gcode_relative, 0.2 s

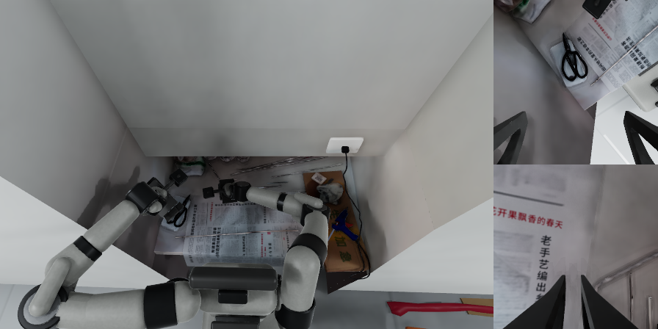R 430 103 45, 14 35 -93, 95 21 22, 14. L 277 253 344, 31 0 -95, -63 -75 -21, 89. Camera -90 -43 1241, 50 3 -87, 3 -100 -2

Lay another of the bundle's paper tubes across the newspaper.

T1 G91 G1 X46.1 Y-19.3 Z-1.6 A-0.1 B-0.2 C1.9 S13.3
